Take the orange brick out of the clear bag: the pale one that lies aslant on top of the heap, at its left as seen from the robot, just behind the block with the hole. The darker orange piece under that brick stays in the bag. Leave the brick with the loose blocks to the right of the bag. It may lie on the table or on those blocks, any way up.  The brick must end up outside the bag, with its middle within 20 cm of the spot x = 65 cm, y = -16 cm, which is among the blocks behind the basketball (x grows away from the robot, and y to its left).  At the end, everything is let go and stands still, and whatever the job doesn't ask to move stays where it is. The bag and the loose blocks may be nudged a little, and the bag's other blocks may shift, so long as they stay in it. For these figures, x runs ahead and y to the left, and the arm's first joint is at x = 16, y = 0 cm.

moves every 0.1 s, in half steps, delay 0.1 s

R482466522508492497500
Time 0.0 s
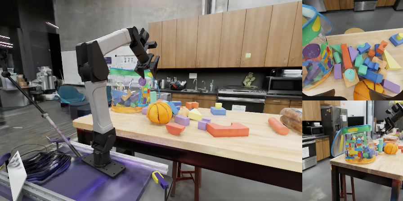C511 R499509454540564565586499448073

R465432545515486494500
R443414566521478492500
R432432575514474498500
R433474567504476502500
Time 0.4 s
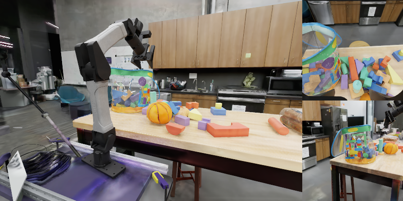C511 R491490463537547580591499459073

R437500562495478506500
R440514552491480507500
R438516552491480507500
R434518549491480505500
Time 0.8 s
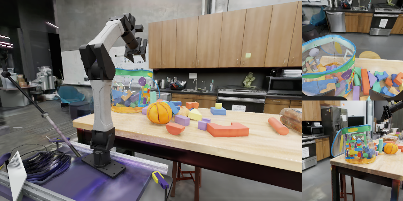C511 R482484473528542587595499470073

R435526545489480505500
R454532533487486507500
R465536530485490504500
R467538527485490504500
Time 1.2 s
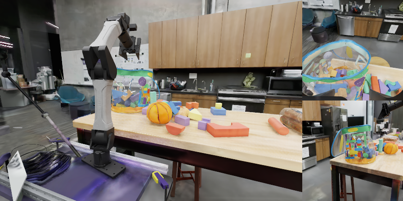C511 R473481479519538591598499480073

R463540526485490504500
R467542523483490504500
R476538522485492504500
R480538520485494504500
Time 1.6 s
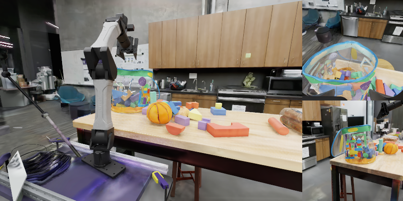C511 R468480483514537592599499485073

R480542516483494504500
R478542516483494504500
R478542516483494504500
R478544514483494504500
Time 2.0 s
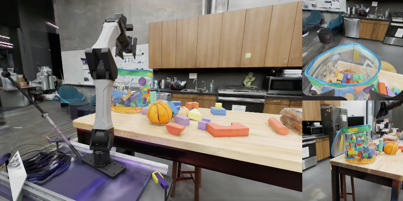C511 R466480485512536593599499488073

R485546510481496504500
R489546509481498504500
R493546507481498504500
R493550505481498504500
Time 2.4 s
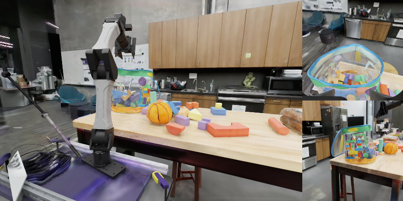C511 R465479486511535593599499489073

R493550505481498504500
R493550505481498504500
R494546503481498504500
R494540503484498502500
